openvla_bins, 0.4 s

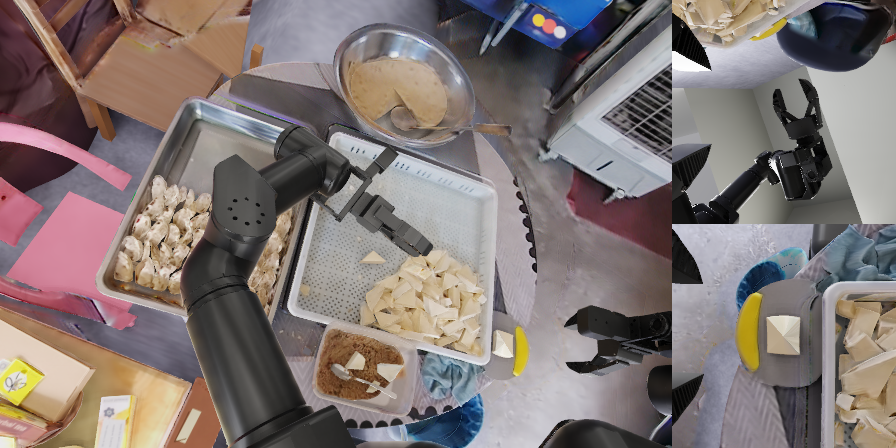R 491 256 888, -27 37 89, 20 -88 43, 71. L 170 54 824, 79 61 -1, 6 -10 -99, 62. Camera 913, 26 -37 -89

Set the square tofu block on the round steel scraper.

done
